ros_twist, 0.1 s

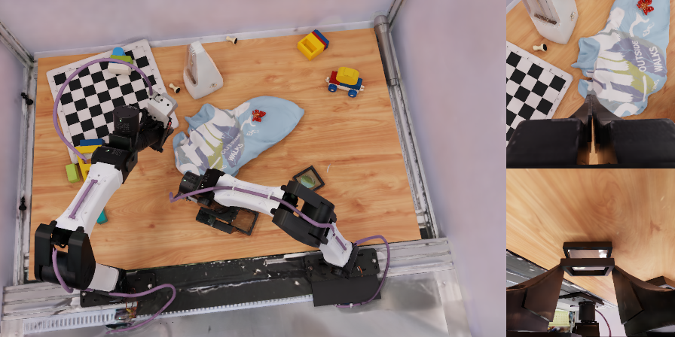R 162 -32 39, -3 -6 -100, 88 -48 0, 69. L 392 120 159, 59 -57 -58, -70 -72 0, 0. Camera -99 -48 1274, 30 -3 -95, -11 -99 0

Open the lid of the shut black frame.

right_twist: {linear: {x: -0.006, y: -0.013, z: 0.051}, angular: {x: 0.68, y: -0.37, z: -0.01}}
right_gripper: {position: 0.058}
left_twist: {linear: {x: 0.000, y: 0.000, z: 0.000}, angular: {x: 0.00, y: 0.00, z: 0.00}}
left_gripper: {position: 0.000}
